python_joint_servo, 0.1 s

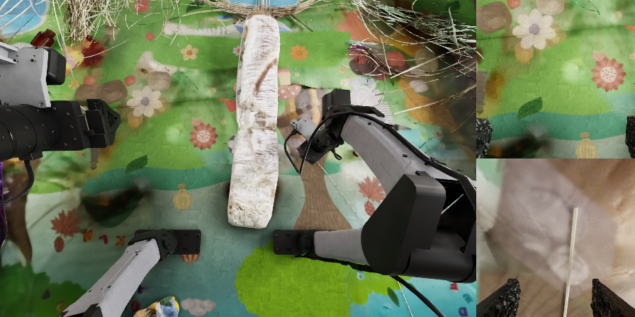R joints -6 103 60 -51 0 -46, 281 -237 20, -7 1 -100, 65 -76 -5, 51. L joints 13 76 99 -84 5 10, 271 261 323, 48 2 -87, 3 -100 -1, 94. Camera 145 1 635, 18 -1 -98, 0 -100 1
right.servo_j([-0.098, 1.802, 1.047, -0.887, -0.003, -0.811])
right.gripper.move(0.051)
left.servo_j([0.231, 1.330, 1.727, -1.466, 0.094, 0.179])
left.gripper.move(0.094)

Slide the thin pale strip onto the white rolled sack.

right.servo_j([-0.092, 1.815, 1.030, -0.785, -0.002, -0.788])
right.gripper.move(0.050)
